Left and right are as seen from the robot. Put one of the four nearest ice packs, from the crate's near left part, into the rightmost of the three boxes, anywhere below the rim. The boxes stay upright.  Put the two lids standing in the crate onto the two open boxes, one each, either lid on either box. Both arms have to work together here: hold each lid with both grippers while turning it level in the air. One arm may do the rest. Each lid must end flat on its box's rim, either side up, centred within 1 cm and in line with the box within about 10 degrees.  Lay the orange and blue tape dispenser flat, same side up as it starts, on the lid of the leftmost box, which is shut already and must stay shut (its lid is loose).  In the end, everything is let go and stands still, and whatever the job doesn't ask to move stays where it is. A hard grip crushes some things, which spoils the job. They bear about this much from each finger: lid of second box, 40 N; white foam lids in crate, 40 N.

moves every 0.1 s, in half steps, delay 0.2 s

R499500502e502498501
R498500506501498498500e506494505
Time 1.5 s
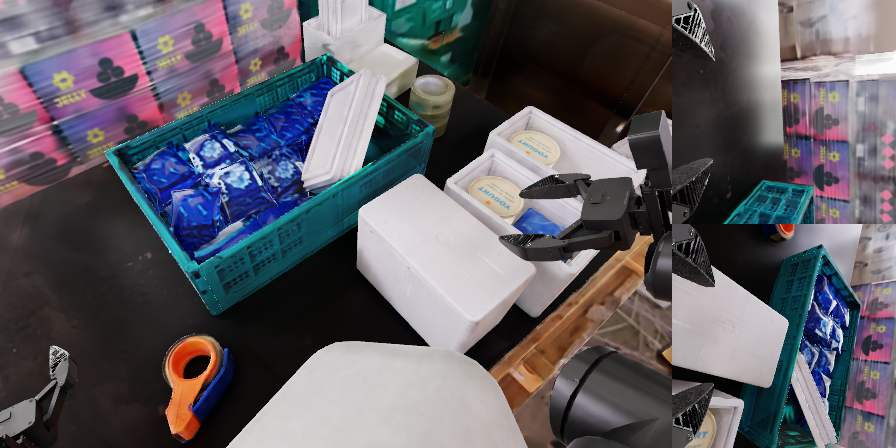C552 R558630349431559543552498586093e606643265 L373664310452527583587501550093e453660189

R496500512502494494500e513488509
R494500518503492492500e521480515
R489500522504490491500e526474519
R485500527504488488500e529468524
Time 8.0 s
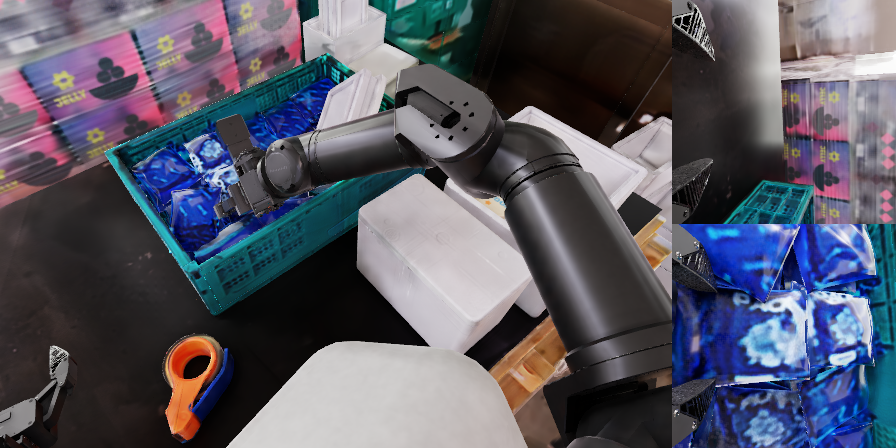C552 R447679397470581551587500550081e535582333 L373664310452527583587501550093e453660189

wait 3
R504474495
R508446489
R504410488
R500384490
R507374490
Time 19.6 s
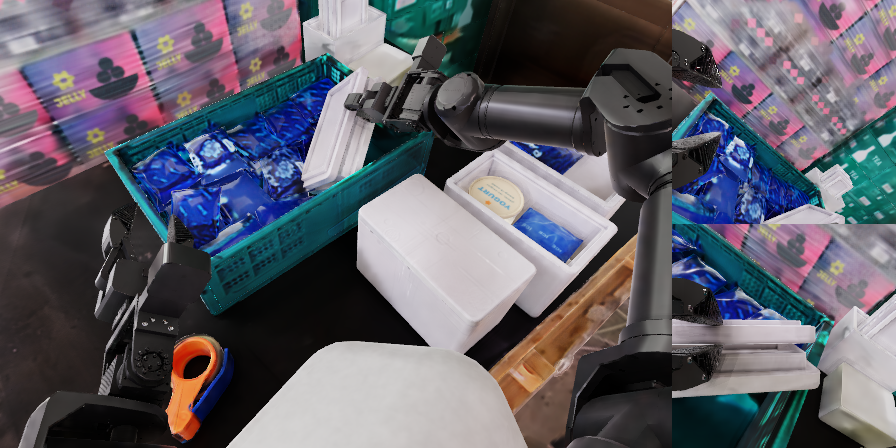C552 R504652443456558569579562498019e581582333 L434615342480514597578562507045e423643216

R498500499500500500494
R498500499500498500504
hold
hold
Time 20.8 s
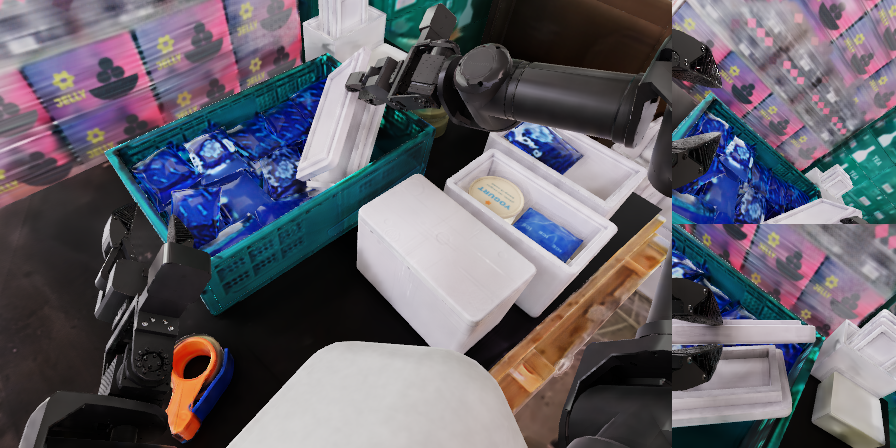C552 R504634436456559568579561498019e589576329 L434615342480514597578562507045e423643216

R433404443502496501500
R422412438
R411434432502494501500
R404448432502492501500
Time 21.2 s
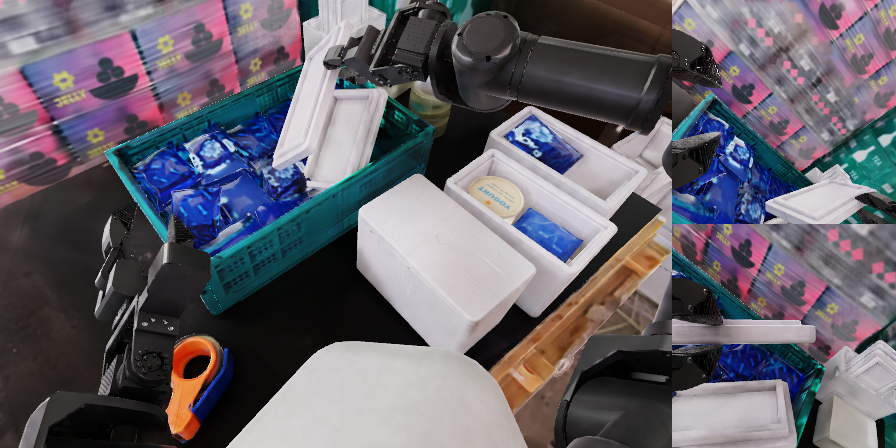C552 R493615425455559567579561500019e590572328 L434615342480514597578562507045e423643216

R400466429500494500500
R398470430500496500500
R394476428500494500500
R396478429501494498500e434490516
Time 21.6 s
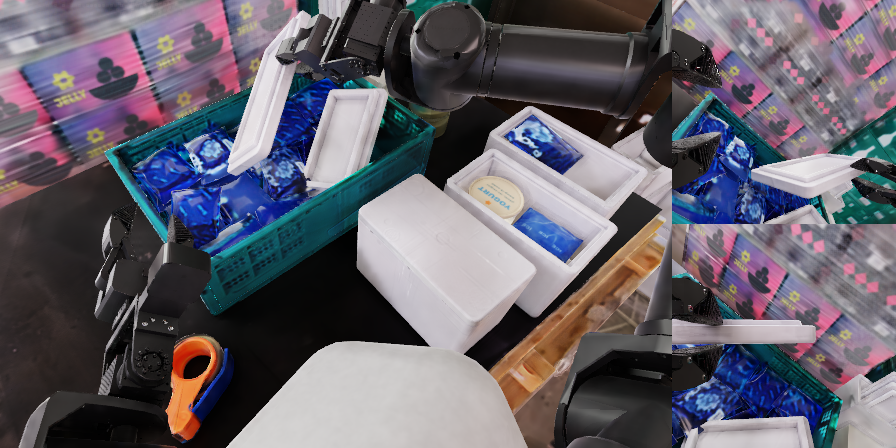C552 R473605411452558566578562502019e583566330 L434615342480514597578562507045e423643216

R401478432501494498500e431494514
R402480433
R425484447500496500500
R442488460
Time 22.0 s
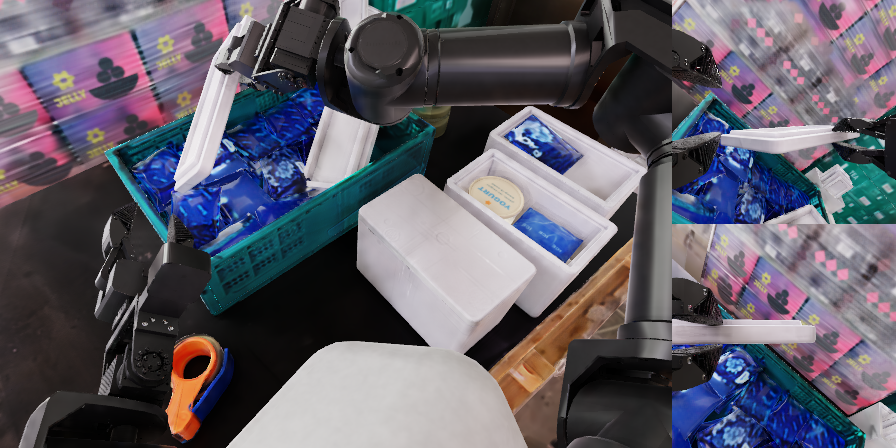C552 R453601397450558564578562505019e570563332 L434615342480514597578562507045e423643216

R473494485e478508503
R491498498e494512505
R502502507
R505500506
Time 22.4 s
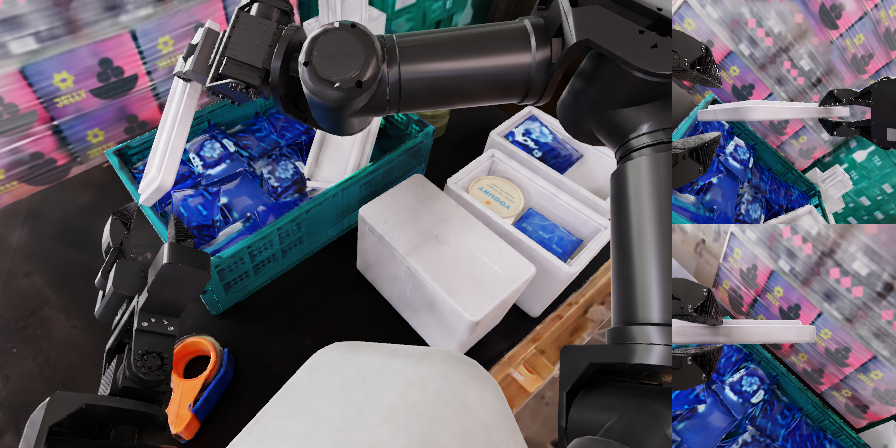C552 R443599389448558563578562507019e561562333 L434615342480514597578562507045e423643216

R504498505
R504500505
R502500504
R502500504
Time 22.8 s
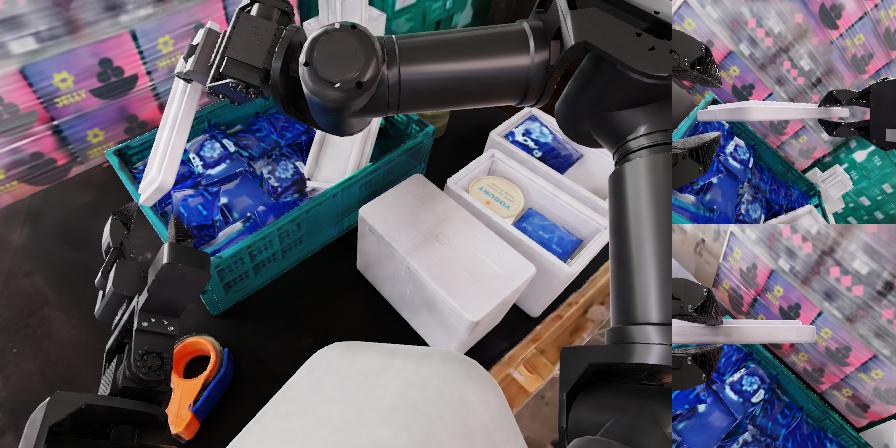C552 R443599390449558563578562507019e561563333 L434615342480514597578562507045e423643216

hold
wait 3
L499506519501502498500
L497510538502502494500
L492514544500502493494
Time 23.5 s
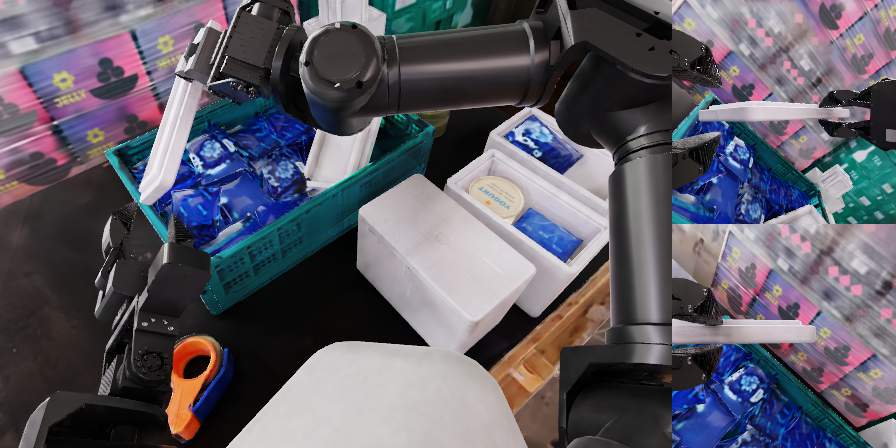C552 R443599390449558563578562507019e561563333 L434615343480514597578562507045e423643217

L492510544502502494494
L492506538501500498490
L492506534500500497493
L495502534501500498492
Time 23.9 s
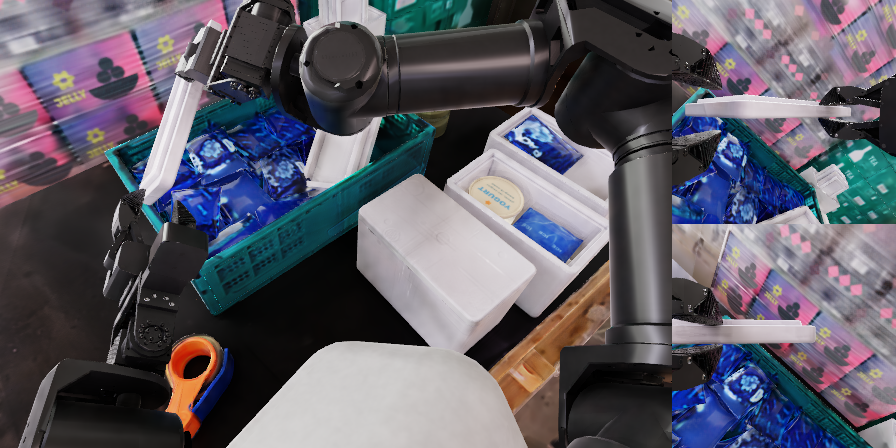C552 R443599390449558563578562507019e561563333 L433618351482514597580559507040e425643219

L496504532500500500495
L497502518500500500487e493488510
L501500506500502500487e490492503
L497500500500502500487
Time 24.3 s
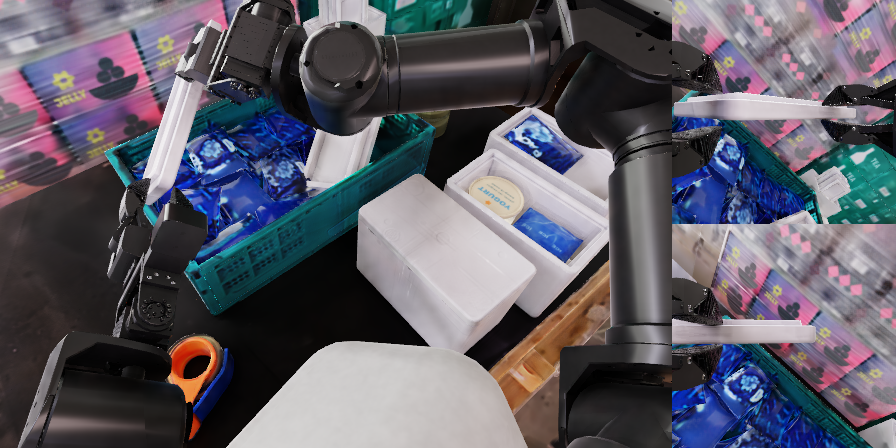C552 R443599390449558563578562507019e561563333 L432619357482514597581558507031e426642223

L499500502500500500487
L500500500500500500489
L500502500500500500490
L498500499500500500494
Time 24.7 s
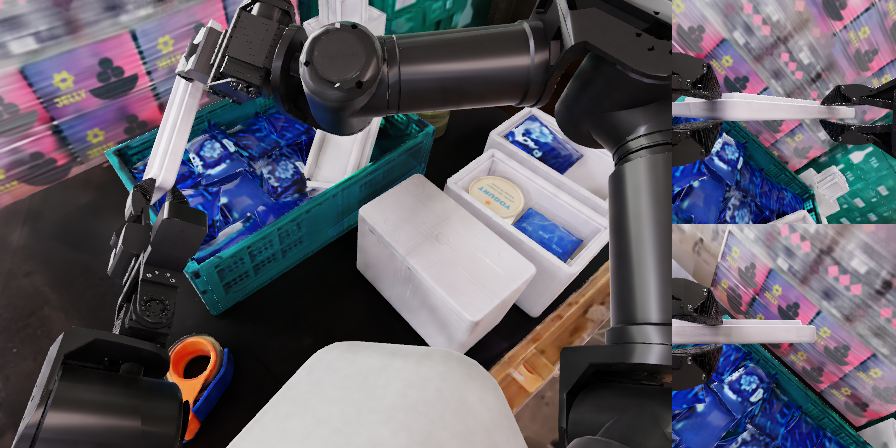C552 R443599390449558563578562507019e561563333 L432618358482514597581559507019e425641223

L500500500500500500494
L500500500500500500494
L500500500500500500504
hold
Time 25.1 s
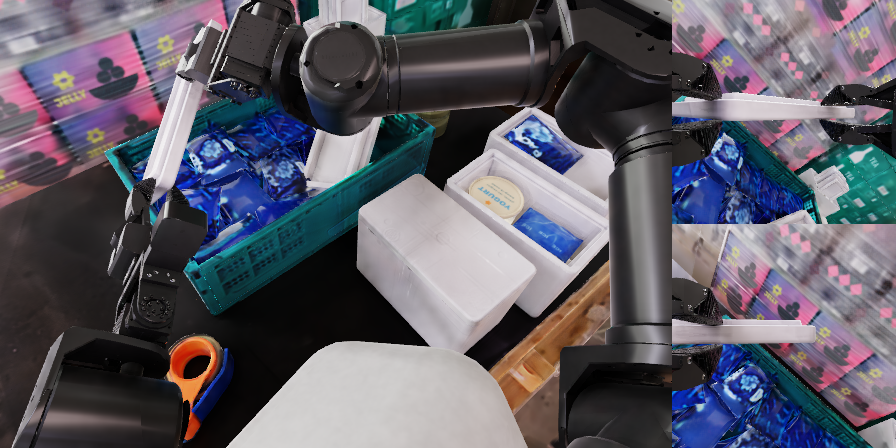C552 R443599390449558563578562507019e562563333 L432618358482514597581559507019e425641223

hold
R504502501498500509500 L498500499498500509500
R507504500498500516500 L498498499498500516500
R514508501499500522500 L500498500498500523500
R514508501498500526500 L500496500498500526500
R517514500497500528500e546552504 L500496500496500529500
R517516500496500529500e545556503 L500496500496500532500
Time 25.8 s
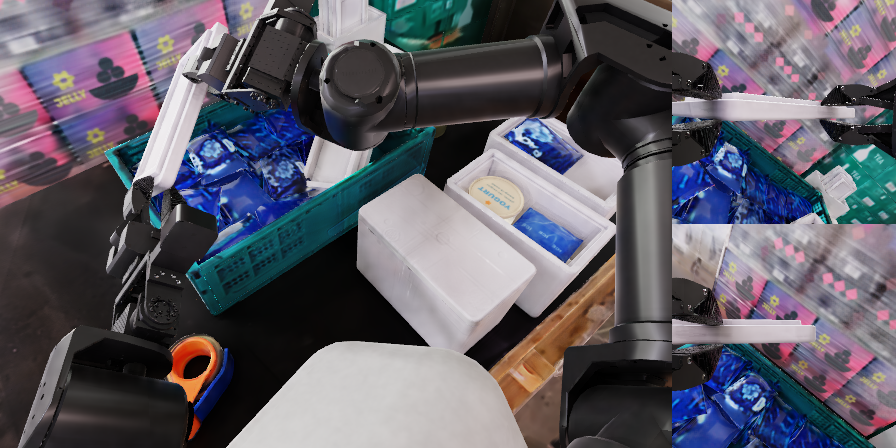C552 R445600390442552563570571506019e567567334 L432618358480512597573568507019e422638223

R517518500496500532500 L500496500496502532500
R519520501495500534500 L500496500495502534500
R519524501497500535500 L500496500496500536500
R516524502497500535500 L503498500496500536500
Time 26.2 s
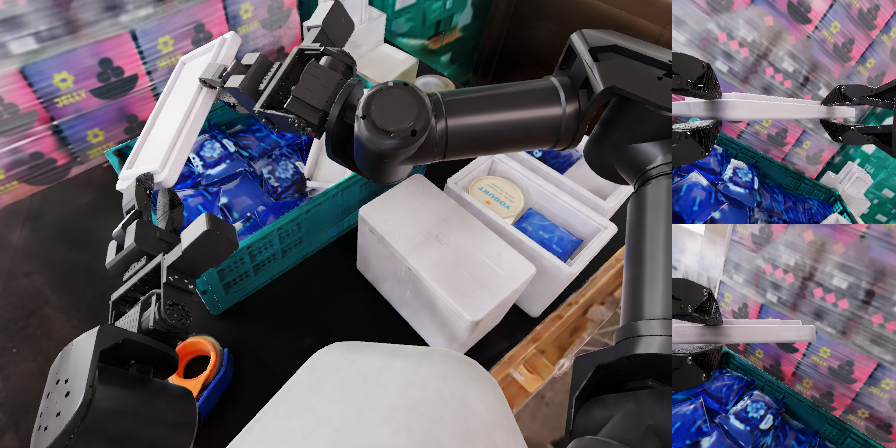C552 R448602391431538562552585505019e576577334 L431616358478509597556582505019e416632224

R514528501495500534500 L503500500496500536500
R514524501495502534500 L503498500496502536500
R514526501495502531500e519554491 L504498501495502534500
R512524501495500531500e517558490 L502498501495500534500
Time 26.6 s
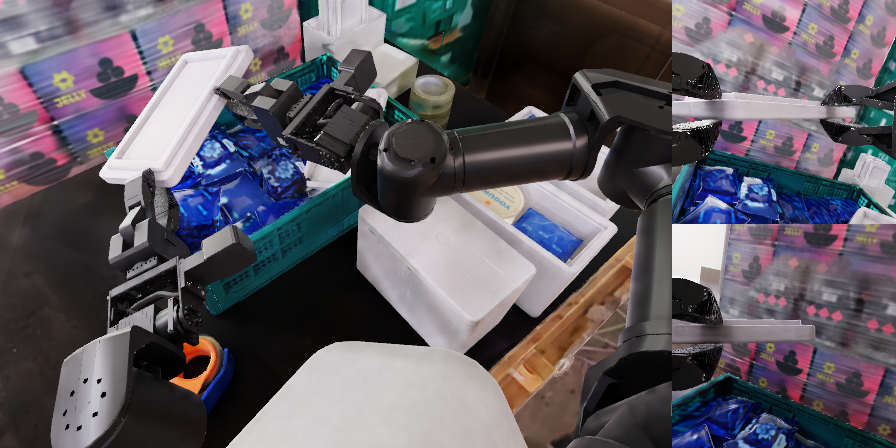C552 R450606391423520561529596504019e582586333 L431614357476504597533594504019e411624226

R509524502496500529500 L502500501495500531500
R507524500495500526500 L502502501494500528500
R503520500498500523500 L500502500497500525500
R502516501499500519500 L500502500497500520500
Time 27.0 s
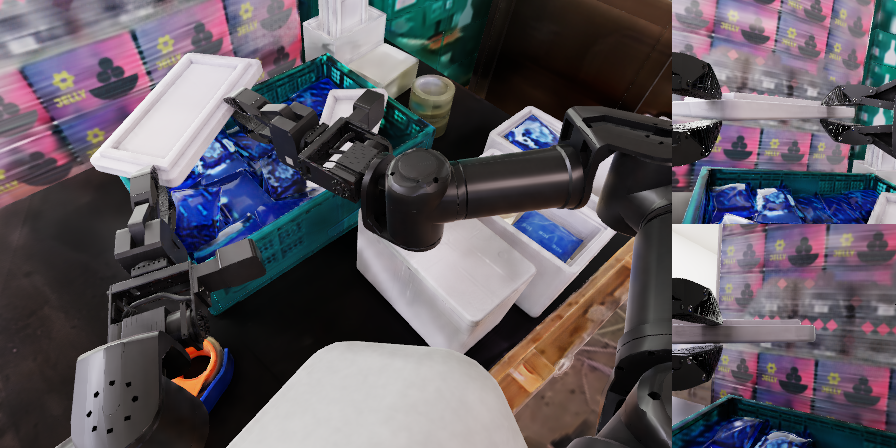C552 R452610391421505561507600501019e585595331 L432613358475501597511599502019e408617228

R501510498498500509522e502536491 L498504499497500510500
R501504498499500502522e504534491
R505500496499500502517
R506502492499500502507
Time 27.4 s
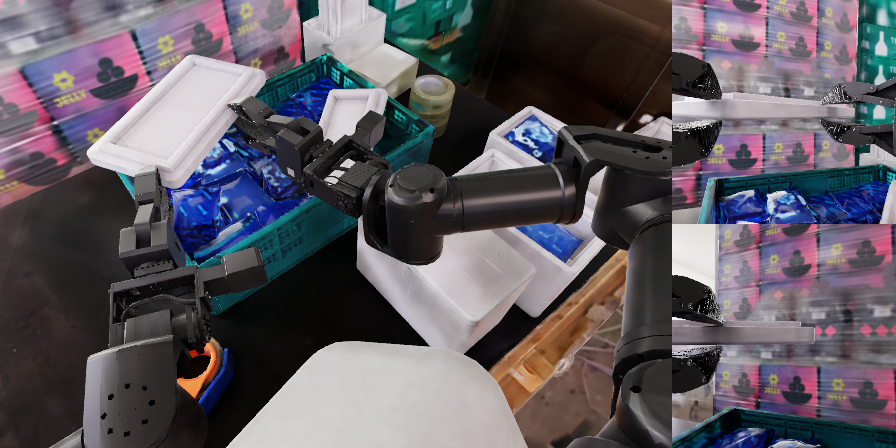C552 R453612391421497561497600501028e585600330 L432613358476500597501600500019e406612229

R514500491500498500500 L490498493500508500500
R522500494501496498500 L479498485500516500500
R538500498501490498500e549494477 L462494474502520501500
R550500499500484497500e562484469 L458496472502526501500
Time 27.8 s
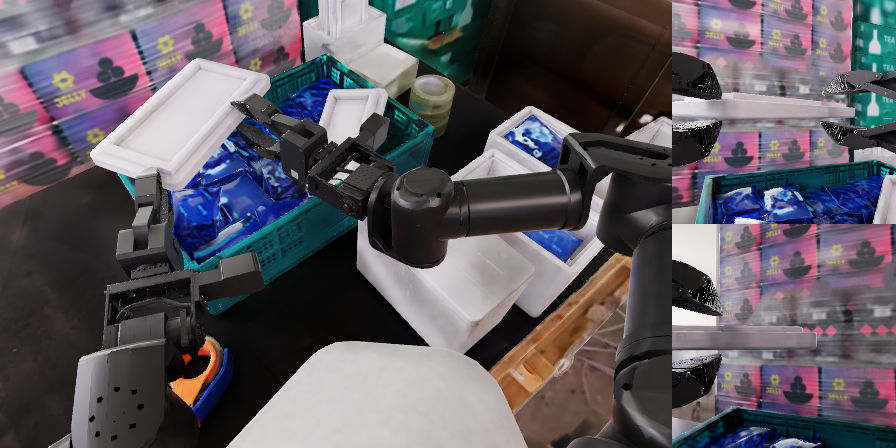C552 R455612390420497560496600500039e588601328 L431613357480501598500600499019e404612225

R573504502500484497500 L451496469500528500500
R581500495501482496500 L441494469500528500500
R575502483501482496500 L438490472502530501500
R565498476500482497500 L436490475502530501500
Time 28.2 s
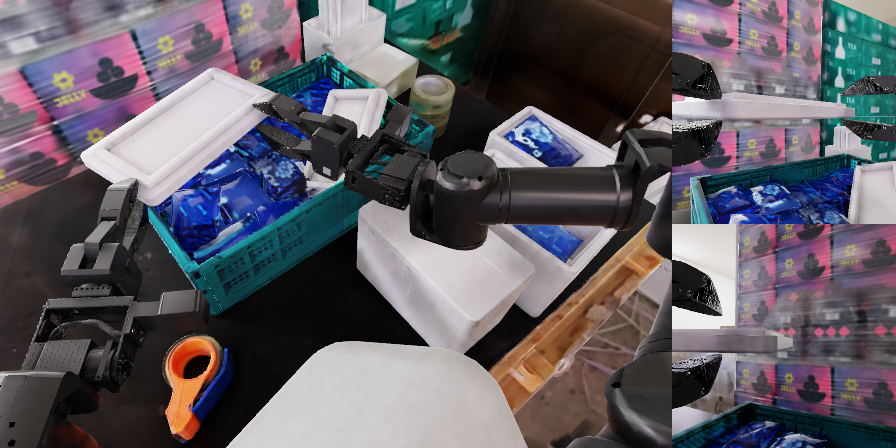C552 R465612387413498549498600500039e600596322 L426614351502501600500600499019e396608208

R531502468500480497500 L438492479502530501500
R507502473500480497500 L440492481502530501500
R485500474500482500500 L445492487500526500500
R476498482501486498500 L450492491501524498500
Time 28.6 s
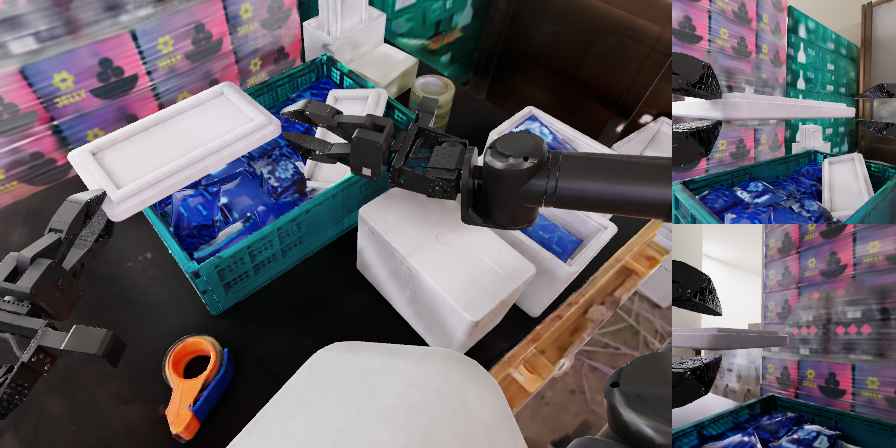C552 R474612380406500535500600500039e608590317 L417613346527501596500600499019e393602199

R475498477500490500500 L465492494503522500500
R484496478 L467496498502518501500
R490498483 L482498501500510500500
R495500489 L489498505
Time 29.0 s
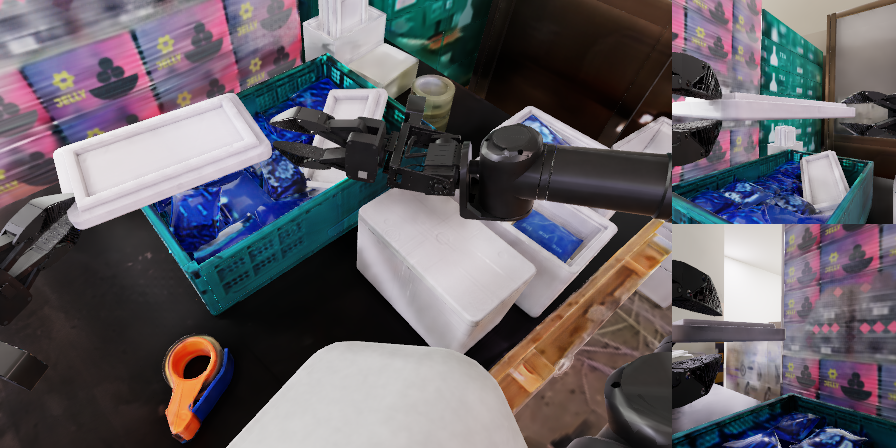C552 R471612376404500527500600500039e607591318 L410612343544500590500600500019e393600204

hold
hold
hold
hold
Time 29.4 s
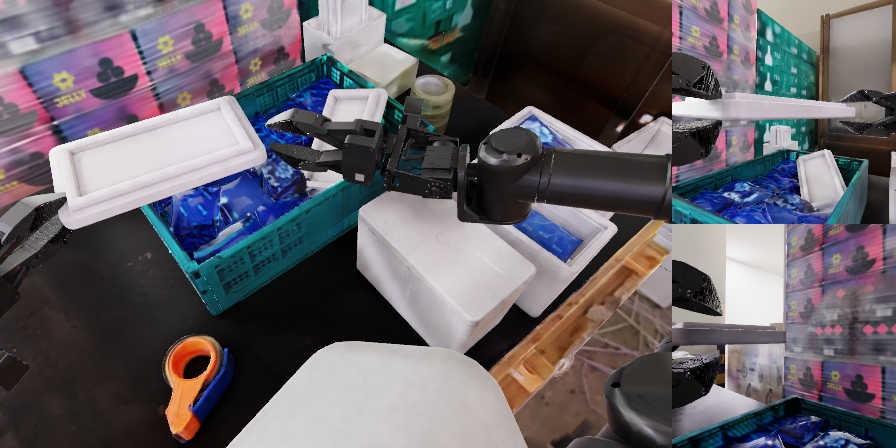C552 R470611375404500527500600500039e607591318 L408612343546500589500600500019e394600208

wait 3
R483502500
R466504502
R462504502500500500494
R467500508500502500494
R470496508500502500492
R470494508500500500494
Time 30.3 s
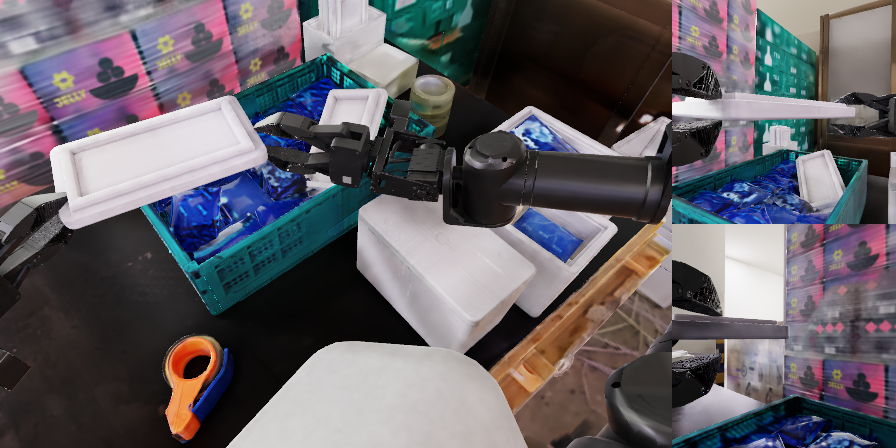C552 R464613375404500527500600499037e604594320 L408612344546500589500600500019e394600208

R482494507500500500487
R494496505500500500487
R499496502500500500487
R499498502500500500487
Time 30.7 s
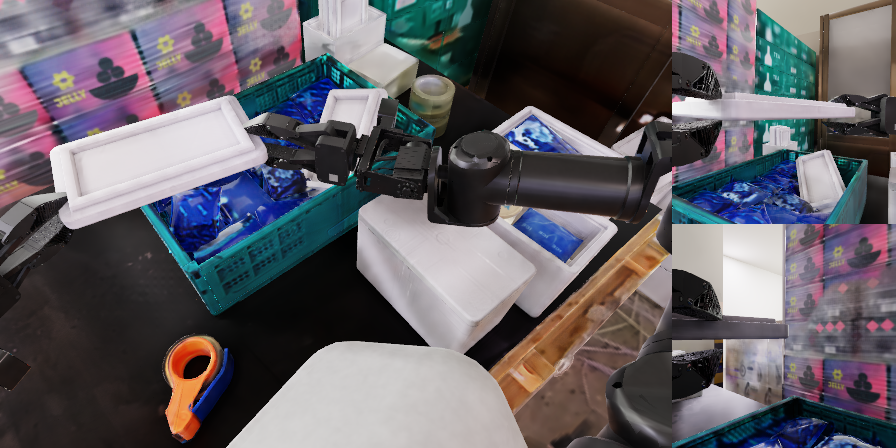C552 R460613376404501527500600499026e600596322 L408612343546500589500600500019e394600208

R499500502500500500489
R499500502500500500490
R499500502500500500494
R499500502500500500494
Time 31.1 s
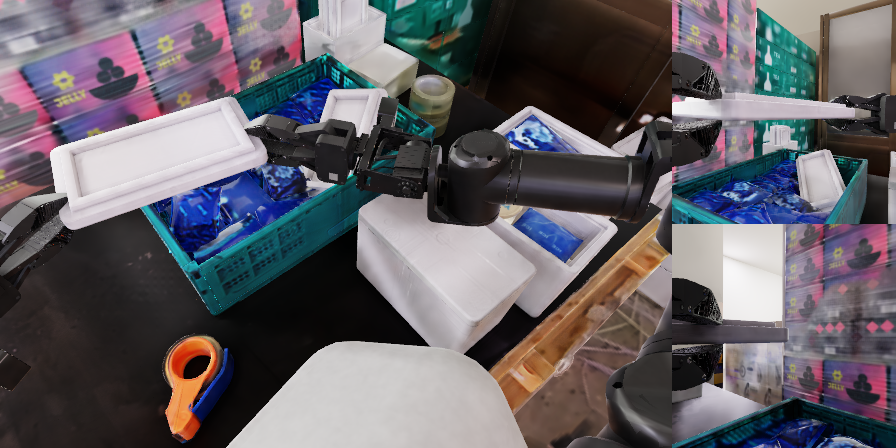C552 R460612376404500527500600499019e600596322 L408612343546500589500600500019e394600208

R500500500500500500494
R500500500500500500504
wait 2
R502500501 L500500500500500500524
L500500500500500500525
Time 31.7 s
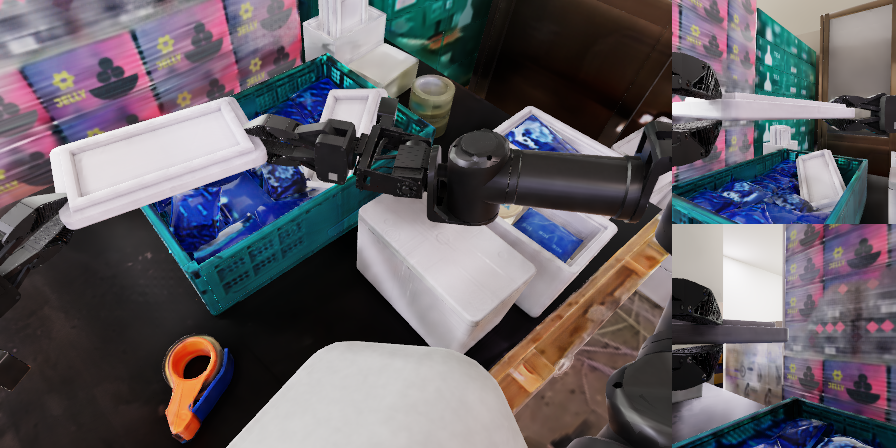C552 R460612376404500527500600499019e600596322 L408612343546500589500600500019e394600208

R508498503 L500500500500500500520
R509498504 L500500500500500500508
R535498520
R558498530
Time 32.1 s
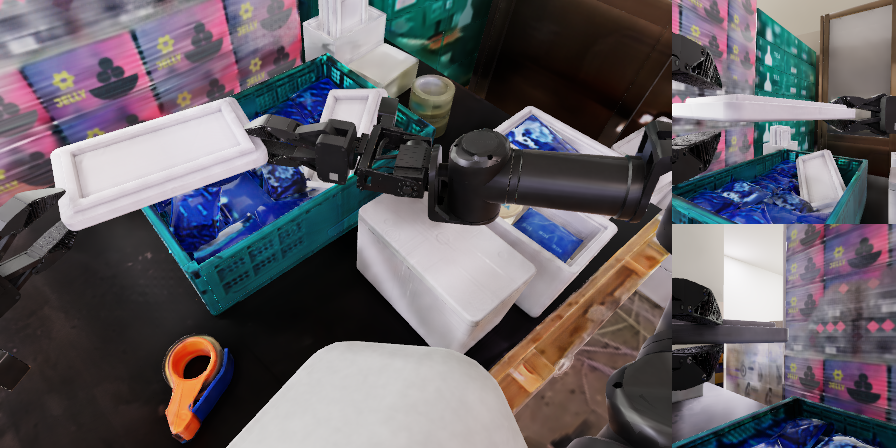C552 R461613376404501527501600499019e601595322 L408612343546500589500600500041e394600208

R592502547501506498500
R608504549501508498500
R626510545500516500500
R633516535500522500500
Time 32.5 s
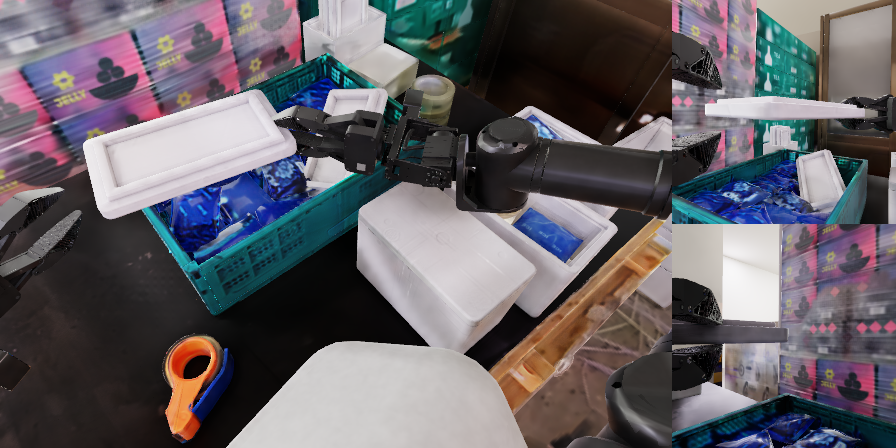C552 R473612382404501528500600500019e607591318 L408612343546500589500600500042e394600208

R637524519498528499500
R638526512498532499500
R638528505498532499500
R640528506498532499500
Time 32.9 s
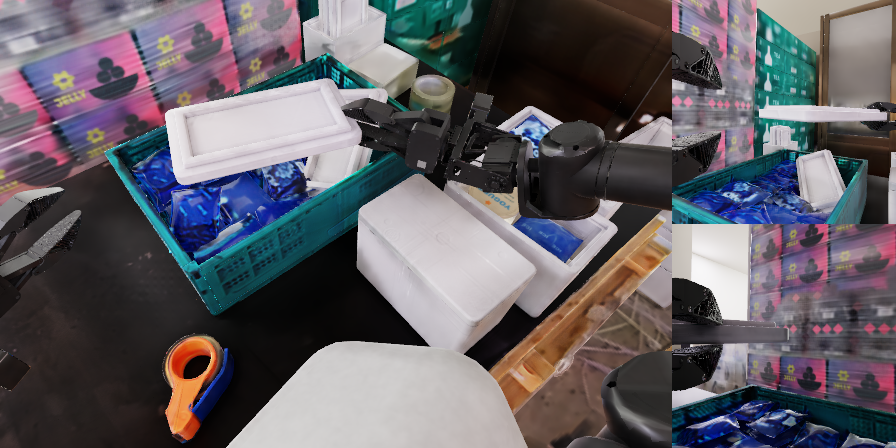C552 R501614389410500544500600501019e617581307 L408612344546500589500600500042e394600208

R641526507498532499500
R640526509497532500500e531482431
R640526509497534500500e529496430
R640520509499534502500
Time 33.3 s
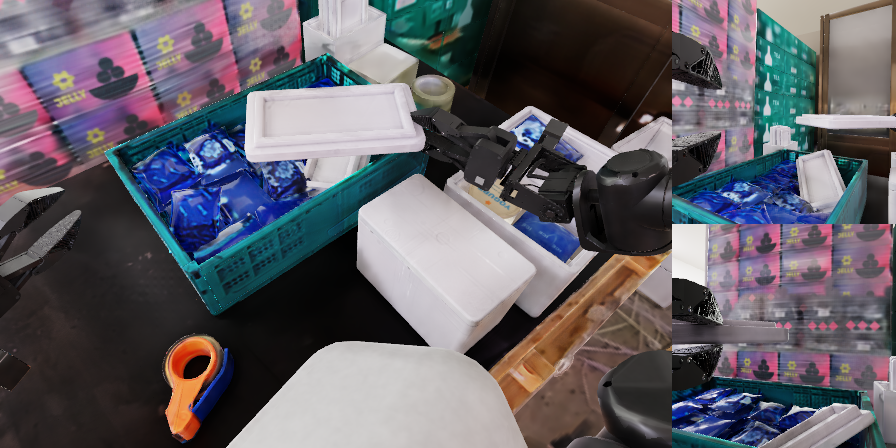C552 R530619391423500564500600500019e624571293 L408612344546500589500600500042e394600208

R640518509502532501500
R643520511500534500500e519510440
R643522511498534499500e520524435
R643518511500534503500
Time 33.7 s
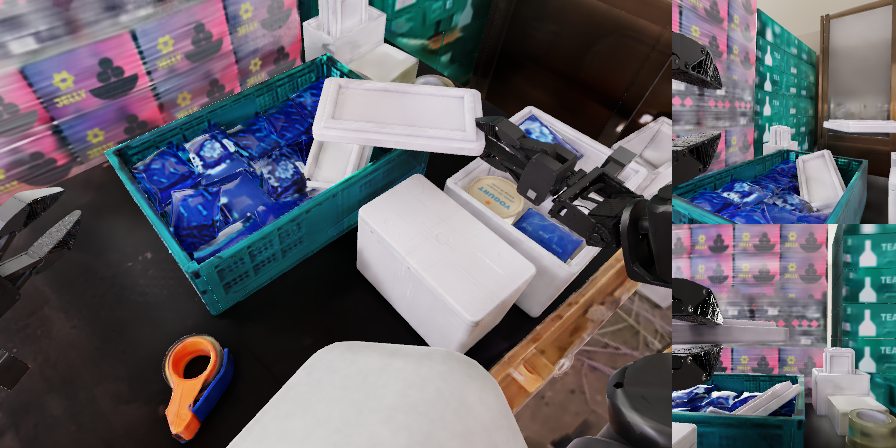C552 R558623394440500580500600500019e628569281 L408612344546500589500600500042e394600208

R638522507502534501500
R636526501500532500500e512532449
R626532493500530500500e511544444
R624532489502530501500
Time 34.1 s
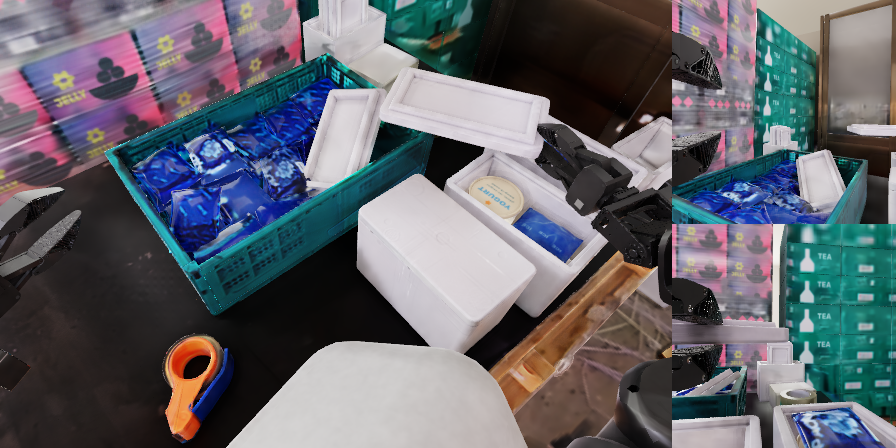C552 R586628396461501592500600500019e631573272 L408612344546500589500600500042e394600208

R609536483502528501500
R609540480502528501500e504544458
R599546473499526502500e502556450
R597544472500524503500
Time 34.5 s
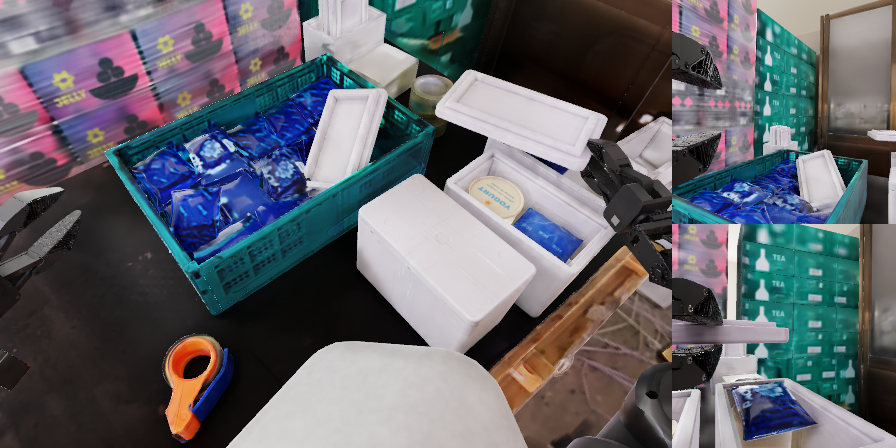C552 R610635393480500598500600500019e632579264 L408612344546500589500600500042e394600208

R586544471502522501500
R585546468500522500500e494552461
R568542471499518502500e492560454
R562534476500516503500
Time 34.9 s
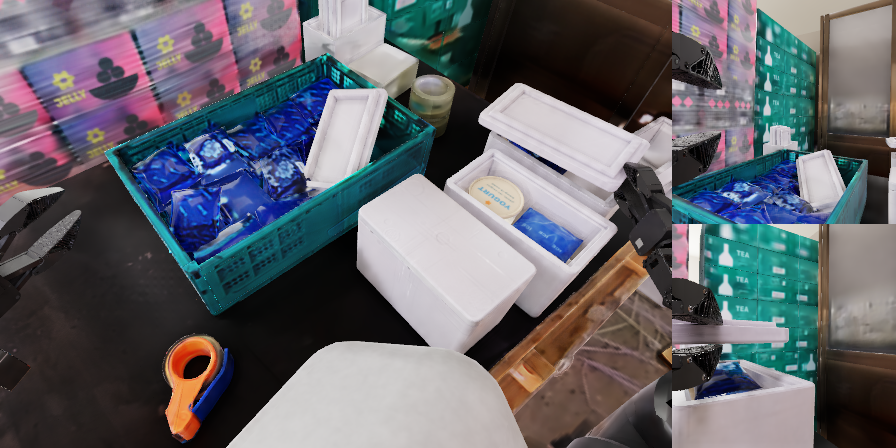C552 R629644388497500600500600500019e633588257 L408612344546500589500600500042e394600208

R530516490502508501500
R511504495e497516490
Re497512490
hold
